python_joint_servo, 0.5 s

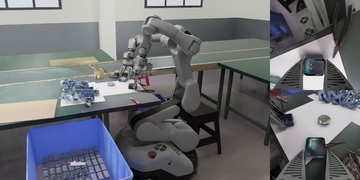R joints -156 -50 80 -129 40 -30 60, 286 -396 27, 40 45 -80, 74 -67 -1, 70. L joints -54 -6 110 -120 -9 7 -56, 274 -171 26, 23 -11 -97, 41 91 -1, 72. Camera 921 1627 682, -32 -88 -34, -94 34 0
right.servo_j([-2.718, -0.870, 1.397, -2.249, 0.700, -0.516, 1.041])
right.gripper.move(0.070)
left.servo_j([-0.944, -0.106, 1.913, -2.098, -0.161, 0.130, -0.973])
left.gripper.move(0.072)

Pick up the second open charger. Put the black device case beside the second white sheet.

right.servo_j([-2.718, -0.859, 1.520, -2.276, 0.744, -0.584, 1.106])
right.gripper.move(0.055)
left.servo_j([-0.988, -0.047, 1.844, -2.096, -0.204, 0.063, -1.027])
left.gripper.move(0.055)
